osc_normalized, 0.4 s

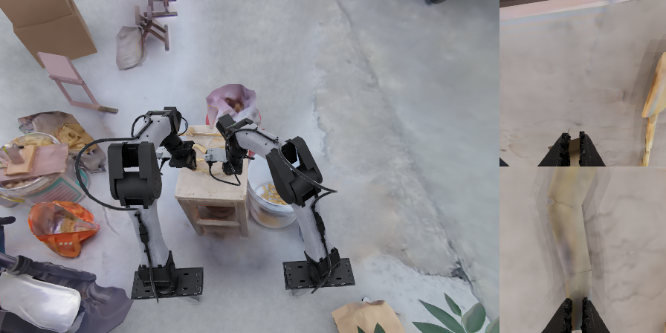R 362 38 25, -2 26 -96, 100 -8 -5, 9. L 382 166 42, -9 -29 -95, 97 -25 -1, 9. Camera -126 -10 874, 51 -3 -86, -6 -100 0

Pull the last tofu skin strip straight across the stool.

[-0.009, -0.004, -0.068, -0.005, 0.008, -0.043, 1.00, -0.001, 0.003, -0.070, -0.006, -0.003, 0.012, 1.00]
